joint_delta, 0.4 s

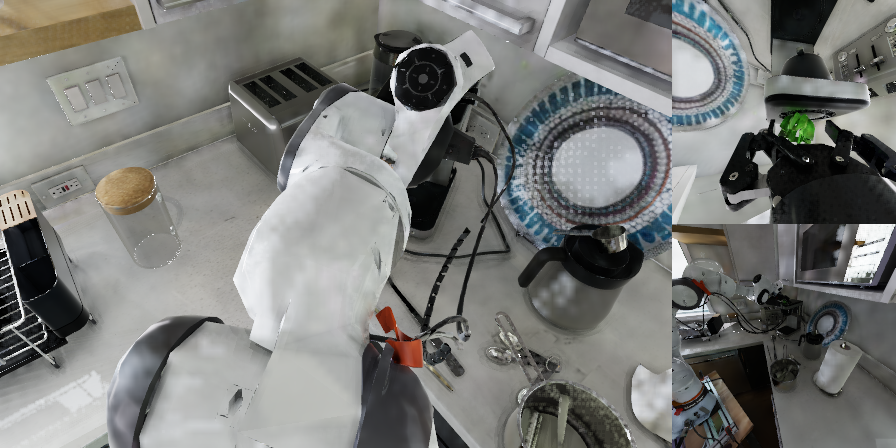R joints 11 15 -10 -95 13 168 -12, 825 24 366, 84 4 -54, -5 100 0, 87. Camera 92 -54 802, 62 23 -75, 35 -94 0

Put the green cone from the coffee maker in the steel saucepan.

R490522506529508497490501
